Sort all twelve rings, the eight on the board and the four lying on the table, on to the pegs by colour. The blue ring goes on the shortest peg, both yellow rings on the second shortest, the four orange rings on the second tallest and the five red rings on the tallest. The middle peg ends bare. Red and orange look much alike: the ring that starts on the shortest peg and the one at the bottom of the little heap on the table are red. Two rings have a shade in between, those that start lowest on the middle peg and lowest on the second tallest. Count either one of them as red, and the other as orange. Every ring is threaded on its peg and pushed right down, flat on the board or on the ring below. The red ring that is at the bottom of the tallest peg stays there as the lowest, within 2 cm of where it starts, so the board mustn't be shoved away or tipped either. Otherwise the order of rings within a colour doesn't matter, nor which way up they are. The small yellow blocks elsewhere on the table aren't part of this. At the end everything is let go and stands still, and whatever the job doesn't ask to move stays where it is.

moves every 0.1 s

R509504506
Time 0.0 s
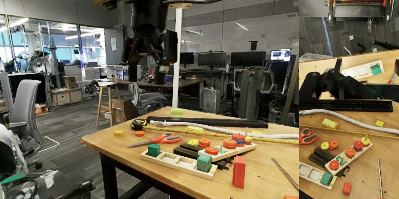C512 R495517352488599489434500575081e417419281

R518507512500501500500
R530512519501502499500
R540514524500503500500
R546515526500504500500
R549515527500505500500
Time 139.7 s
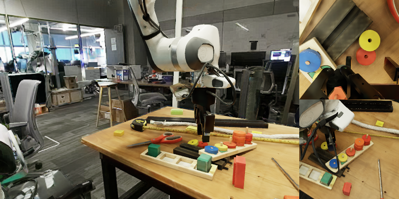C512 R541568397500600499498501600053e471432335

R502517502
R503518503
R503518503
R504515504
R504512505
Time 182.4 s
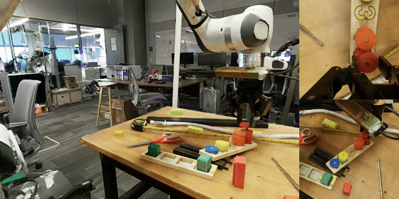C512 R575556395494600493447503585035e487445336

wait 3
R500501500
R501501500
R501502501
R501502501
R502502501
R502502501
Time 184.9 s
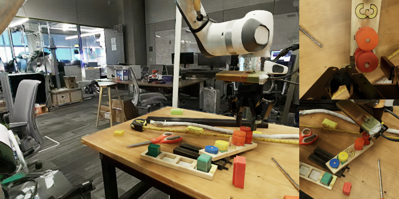C512 R575559395493599492447503585047e489447337

R500500500500501499520
R500491501500501499511
R501482502
R501464503
R502447504
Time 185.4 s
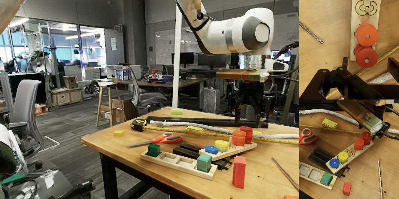C512 R577556396495600493447503585063e488446337

R499442502
R497445501
R495462499
R495479499
R494491498
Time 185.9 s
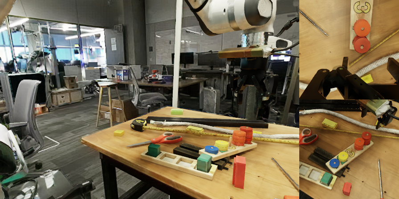C512 R578542397495600494447503585063e486442335

R494496498
R495496498
R495496498
R496495499
R497495500
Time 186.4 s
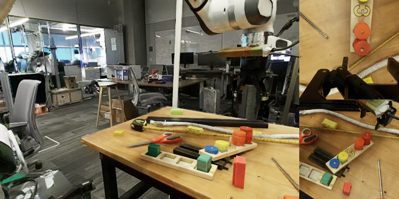C512 R577542397494600493447503585063e486442335

R499496501
R499497501
hold
hold
hold
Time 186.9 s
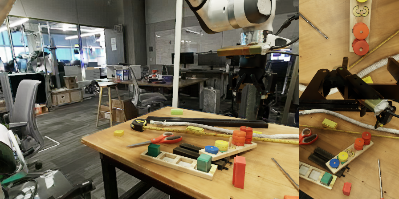C512 R577541397494599492448503585063e486442335

hold
hold
hold
hold
hold
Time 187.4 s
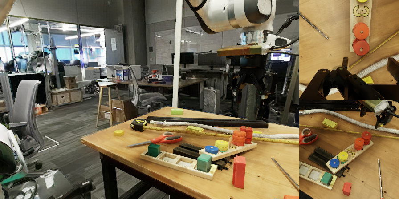C512 R577541397494599492448504585063e486442335

hold
hold
hold
hold
hold
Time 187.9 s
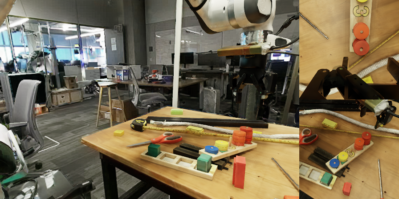C512 R577541397494599492448504585063e486442335

done
